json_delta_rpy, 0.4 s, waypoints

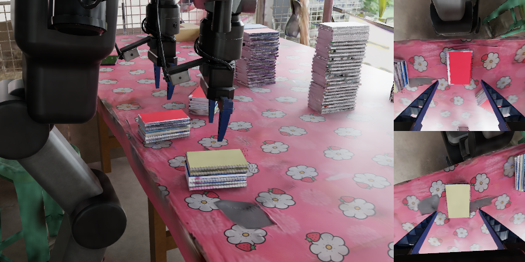R 255 -249 136, -5 1 -100, 24 97 0, 100. L 232 45 137, -5 0 -100, 2 100 0, 100. Camera -117 -1031 492, 35 85 -39, 92 -38 1

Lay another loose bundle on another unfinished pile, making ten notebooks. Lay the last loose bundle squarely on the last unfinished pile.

{"done": true}
